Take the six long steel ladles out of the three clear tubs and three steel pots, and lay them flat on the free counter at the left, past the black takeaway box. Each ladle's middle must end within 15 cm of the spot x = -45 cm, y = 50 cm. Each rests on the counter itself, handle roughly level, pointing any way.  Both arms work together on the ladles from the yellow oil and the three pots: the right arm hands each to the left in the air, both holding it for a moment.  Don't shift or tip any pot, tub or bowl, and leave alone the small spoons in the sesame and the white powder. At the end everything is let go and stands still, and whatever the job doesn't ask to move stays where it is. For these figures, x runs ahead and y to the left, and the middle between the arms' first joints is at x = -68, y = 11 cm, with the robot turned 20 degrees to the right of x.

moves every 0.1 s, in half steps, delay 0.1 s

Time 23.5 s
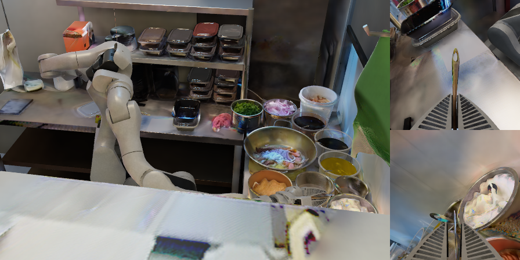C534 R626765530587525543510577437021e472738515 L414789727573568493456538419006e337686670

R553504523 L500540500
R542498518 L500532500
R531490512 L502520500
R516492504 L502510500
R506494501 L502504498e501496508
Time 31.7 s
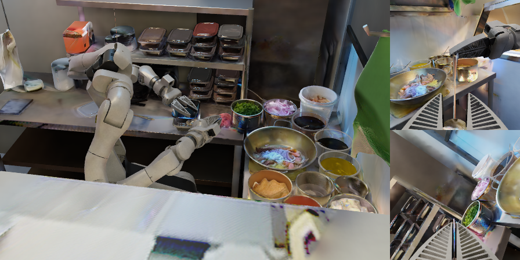C534 R529739628550510586542584466003e415755528 L500750653570525433430509429039e357708713

R490500513 L511494493e508514501
R490500511500498500498 L509494495e504514499
R490500511 L509496495
R490500511 L507496495
R490500511502498500498 L507496495
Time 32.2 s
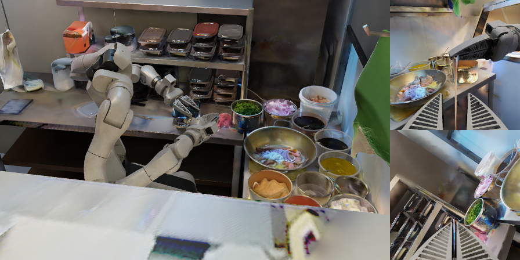C534 R527738630549509587542584467003e414755528 L502749652570525433430509430039e358710713

R493502509 L507498495
R495502505 L505498497
R500504502
R500504502
R500504502
R500504502
hold
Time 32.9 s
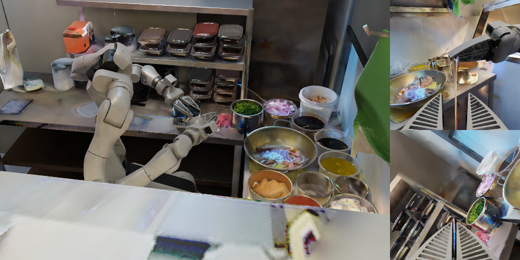C534 R526738632549508587542585468003e413756529 L503749651570525433429509430039e359711714

hold
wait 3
L512504489
L521508481498500498500
L514504484
L515502490
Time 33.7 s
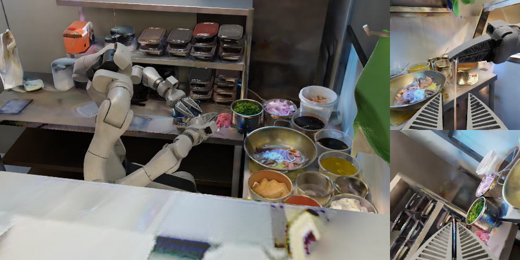C534 R526738632548509587542585468003e413756529 L505750649570524433430509430039e361713715

L516504486
L516506486498500500500
L514504488
L511504493
L509504495
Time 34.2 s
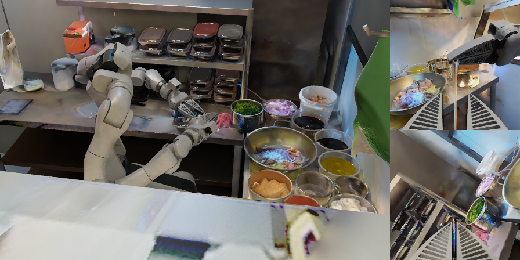C534 R526738632548509587542585468003e413756529 L509750645570523433430509430039e365716717

L507506495
L509506493
L509506493
L506504497
L502502500500498500461
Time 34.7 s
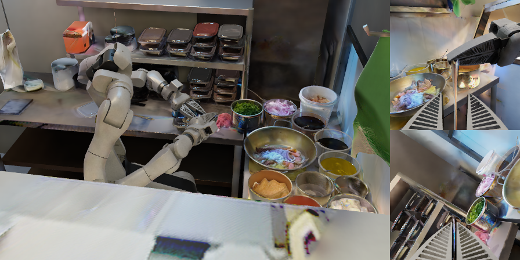C534 R526738632548509587542585468003e413756529 L511751643570523433430509430039e367718718

L502502502500498500461
L500502500500500500481
L498502500500500500495
L498502500500500500496
L500502500500500500496
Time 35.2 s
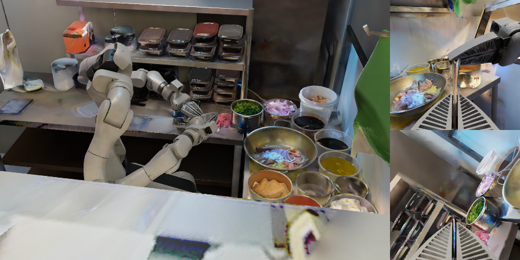C534 R526738632548509587542585468003e413756529 L511751643571523433430510429005e367718718

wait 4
R500500500500500500530
R500500500500500500530
R500500500500500500520
hold
hold
hold
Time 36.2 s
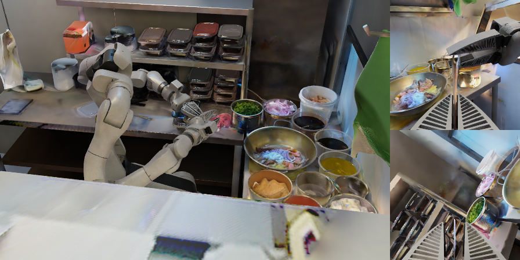C534 R526738632548509587542585468030e412755529 L511751644571523433430510429005e367718718

hold
R489498478
R479496459
R484502443502504502500 L481494509494500501496
R495508437504508503500 L463490521488498502496
R498506457504506503500 L473494519490496503496
R519514464503510505500 L464496523487496504496
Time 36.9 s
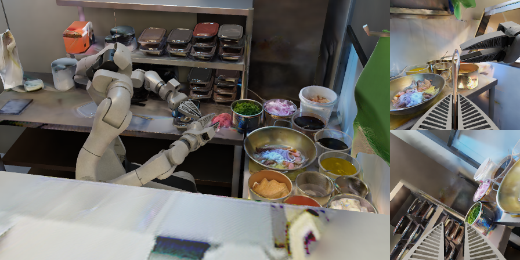C534 R525737621552506585542585468030e406752526 L507750645571521432430507429005e364717716

R542516457503514505500 L449490531485496504496
R551514450504518503500 L447494535485496504496
R555512453504518503500 L445496535487494504496
R561512454503518505500 L442496539489492505496
R565514452501520504500 L440496540489492507496
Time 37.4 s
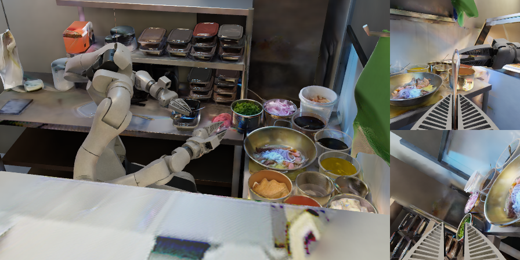C534 R535741610562506578535587466030e404752529 L494749652572516432432496427005e353708707

R538502471502512502500 L464500525493496505496
R536504475500512502500 L464504525497494506496
R551508465500518502500 L451502532497492506496
R563508456499520504500 L440504538495492505496
R538506473500512502500 L464502525497494504496
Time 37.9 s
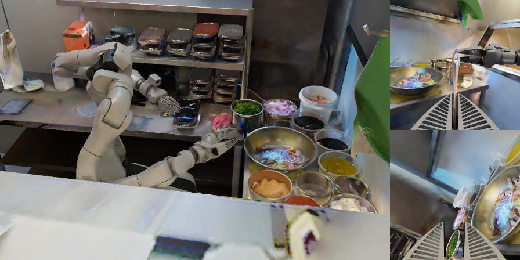C534 R546743602571507570528588462030e406754532 L484749658574516434435490425005e345699699

R538502475500512502500 L464506527501494504496
R551508465497518504500 L451508534503492506496
R563510456495522503500 L442512539503490508496
R538504473498512502500 L464508525501492506496e487476464
R540502473498512502500 L466510528503492506496e489480462
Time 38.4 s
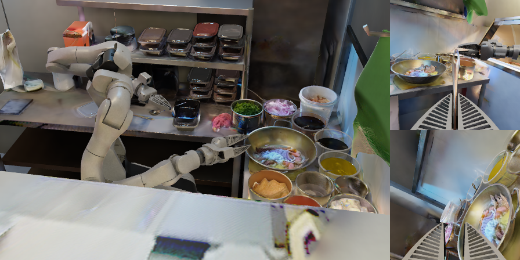C534 R559746592581511558519588456030e410757536 L471751666576521439440488421005e340688690

R554508463495518503500 L455516536507492507496
R562508458494522503500 L444522541509490509496
R538502473496514501500 L466516526505494507496
R540500473497514504500 L466518526507494507496
R554508463495518505500 L455524534511492510496
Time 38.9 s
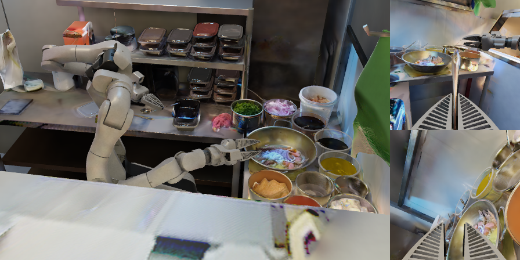C534 R569748585587515547511587452030e415759539 L462755672578527444445488417005e338682683

R564506458494522503500 L446528541513490512496
R540500475496514501500 L466516526507494507496e496492467
R540498475496512501500 L468520526507496507496e496498469
R554506463493518505500 L461528537511492510496
R564506458493522505500 L452534544513490512496
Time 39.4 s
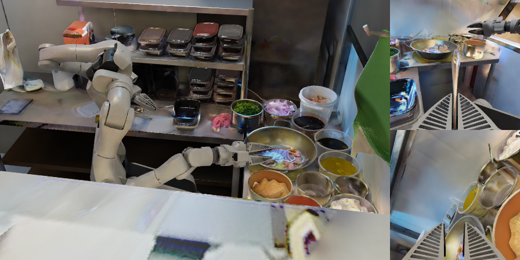C534 R580750578592520534501585447030e423762543 L452760679579537450450490414005e337677676

R540498475498514502500 L468518528509494507496
R540498475498514502500 L470520528509496507496
R553508465493520505500 L461530537511494512496
R566504459491522505500 L454536544510492514496
R542496475496512501500 L472520528507494507496
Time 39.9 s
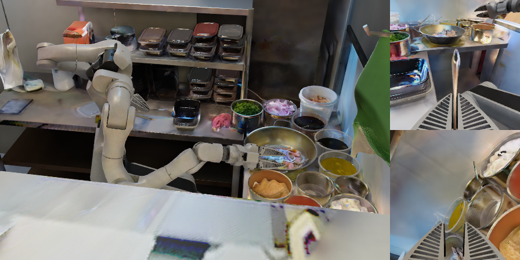C534 R594753568595527515486581442030e435764549 L442768688577549459456494410005e338674671

R542496475498514502500e538500529 L472520528507494507496
R553506467494520503500e551498541 L462530539511494512496
R563504464494522503500 L455536546512492514496
R541498477498514502500 L474522529507496509496
R541496477498514502500 L474522531505496509496
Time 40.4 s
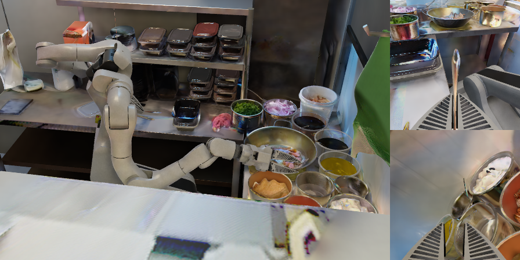C534 R606755560596530500476577441030e447763556 L433774696574558467461497408005e338672669

R555504467493520505500 L464532542507494511496
R566504463493522505500 L457540549508492513496
R541496479498512502500e543486542 L476524531507494509496
R539496481498512502500e540484546 L480520528505496507496
R543504478497516504500 L475524533505496509496e499514496
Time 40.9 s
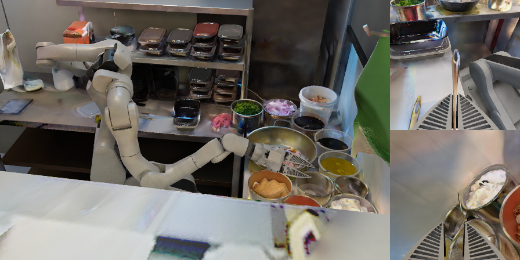C534 R617756553593532485465573442030e458760564 L426781704571565473465499406005e338672670

R545500478498516502500 L473526537505496509496e499516496
R539498483498512502500 L480522528503496506496
R526498487498508502500e528482532 L487516520503496506496
R521496491498508500500e521482535 L490512517503496505496
R519502495500506500500 L490510515
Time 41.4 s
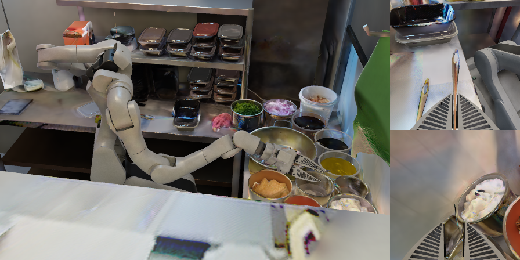C534 R625757548591533474458571444030e467756571 L421786710567570477468499405005e337674670

R517500492500506502500 L490508515501498504496
R515496490 L492506513
R513496492500504500500 L492506511e499508496
R512498489498506500500e513486526 L492506511502498502496e499510494
R511498491e512484530 L494506511
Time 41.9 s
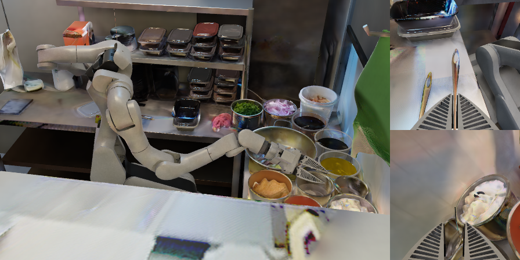C534 R629758546589534469454570445030e471753574 L418788713566572478469499405005e337675670

R512502500502502500500 L494506511502498502496
R508500499 L497506510
R503498494 L497502508
R501498494 L499500506
R501498494 L499500506
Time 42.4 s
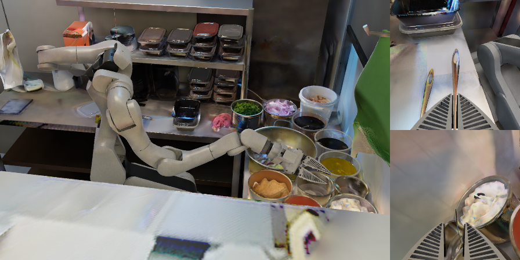C534 R631758546589534468454570445031e473751578 L418789714565573479470499405005e337676670

R501498494 L499500504
R501498494 L499500504
hold
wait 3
R517508494498500502500 L500514502
R536516487 L500528502502500502496
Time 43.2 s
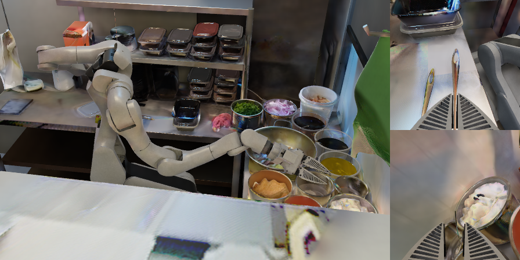C534 R632758546588534468453570446031e474751578 L417790714565573479470500405005e337676670

R547516480 L504534499
R549516479 L504538499
R537510483 L504528499
R526504487 L504518499
R513500492 L504508499
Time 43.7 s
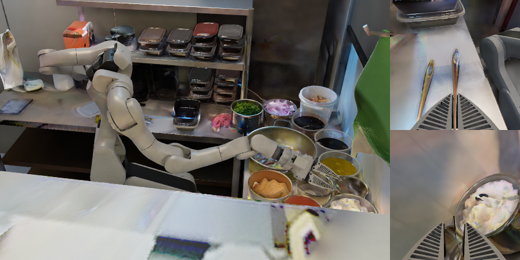C534 R642763542588534468453569445031e481746577 L417797715564574480470500404005e337681672

R505498495 L505502497
R501498496500502502469 L503500496500502498517
R501498496500502502469 L503500496500502498517
R500500498500500500489 L503500496500500500514
L501500494
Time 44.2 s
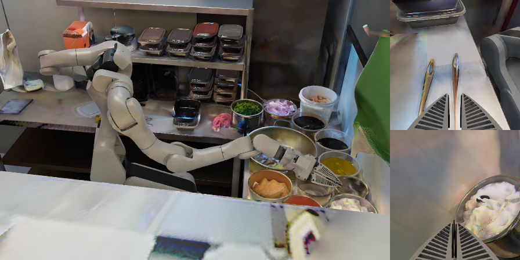C534 R643762542588535467452569445003e483745576 L418798715564574480470501405019e337682672

hold
hold
hold
hold
hold
R489478492505502495497 L500486500
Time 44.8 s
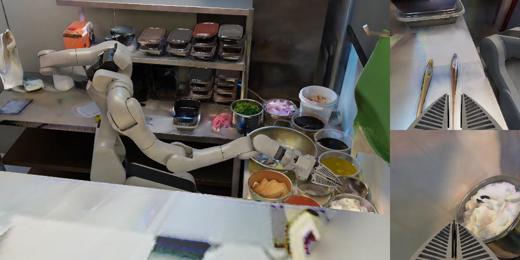C534 R643762542588534467453569445003e483745576 L418798715564574480470500405020e337682672

R478454487509502491497 L498474502
R472444486514502488497 L498466502
R469440488514502486497 L498466498
R469442488514502486497 L498466498500500498500
R464444497512498487497 L503468490499502496500
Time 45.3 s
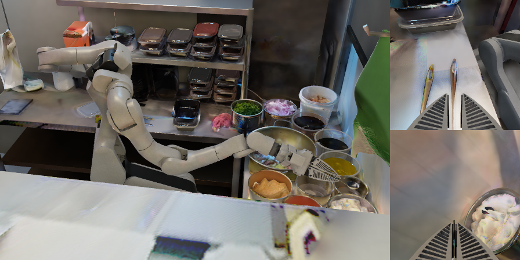C534 R638751537590529468458577452003e479748576 L417793714564574480470501405020e337678670

R461444503510494487497 L512468484497502495500
R461450505510494489497 L515470482497502495500
R457458518503488490497 L520478474497504494520
R453460534497482492497 L527482467495504491520
R453466534495480491497 L531482464495504489511
